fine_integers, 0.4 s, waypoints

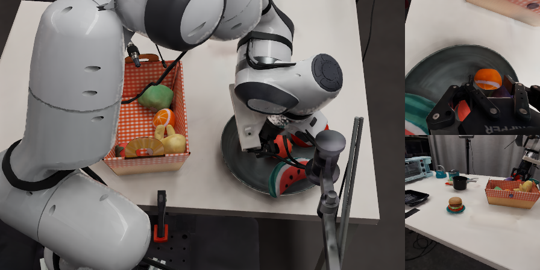R 374 -284 42, 26 32 -91, 92 19 33, 64. Camera -388 -197 1107, 58 1 -81, 2 -100 0
37417,-28408,4197,18773,24176,6673,6377

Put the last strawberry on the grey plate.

36045,-29207,11358,18809,24188,6290,6400
